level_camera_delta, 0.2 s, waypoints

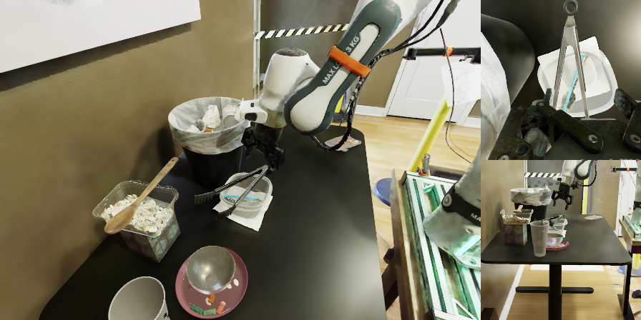R 36 470 592, -21 97 6, 67 19 -72, 88. Camera 642, -2 60 80, 100 4 0

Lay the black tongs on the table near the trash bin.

R489505508499496503500
